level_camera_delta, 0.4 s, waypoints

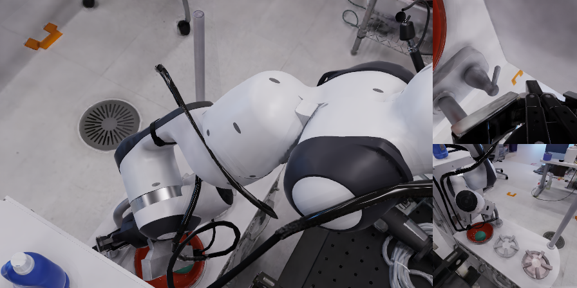R -246 985 326, -75 65 -12, -53 -71 -46, 0. Camera 1088, 0 86 51, 100 0 0

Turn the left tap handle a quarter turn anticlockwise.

R505509493501501494500
